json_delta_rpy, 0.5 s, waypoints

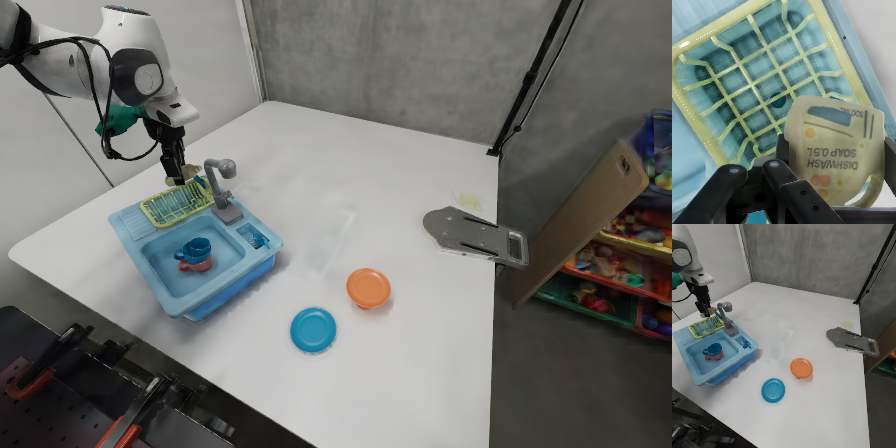R 591 233 161, -4 14 -99, 77 63 6, 60. Camera 218 -366 568, 65 27 -71, 40 -92 2

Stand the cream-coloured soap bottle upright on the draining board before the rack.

{"arm": {"position": {"x": -80.1, "y": 8.8, "z": 10.0}, "rotation": {"roll": -31.7, "pitch": -19.0, "yaw": 16.8}, "grip": 0.23}}
